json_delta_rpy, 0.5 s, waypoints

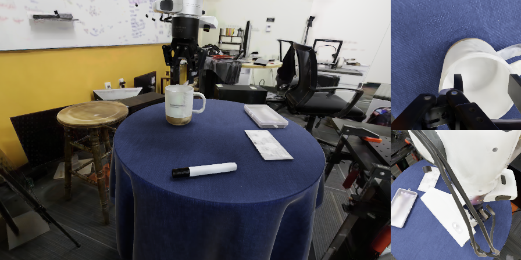R 696 -46 138, 1 1 -100, -99 12 -1, 50. Camera 467 510 269, 28 -85 -45, -94 -33 5

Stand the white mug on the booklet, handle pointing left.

{"arm": {"position": {"x": 46.8, "y": 6.9, "z": -3.4}, "rotation": {"roll": -1.1, "pitch": 0.6, "yaw": -6.0}, "grip": 0.52}}
